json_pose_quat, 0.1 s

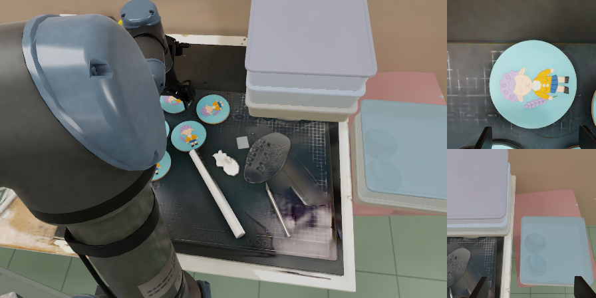R 376 -313 434, 49 0 -87, -1 -100 0, 87. L 557 250 35, -1 0 -100, 1 -100 0, 87. Camera 59 0 757, 46 11 -88, 12 -99 -6
{"right": {"position": [0.376, -0.313, 0.434], "rotation": [0.001, -0.968, 0.004, -0.253], "gripper": 0.087}, "left": {"position": [0.557, 0.250, 0.035], "rotation": [0.001, 1.000, 0.003, -0.003], "gripper": 0.087}}

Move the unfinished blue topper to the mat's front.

{"left": {"position": [0.583, 0.208, 0.037], "gripper": 0.088}}
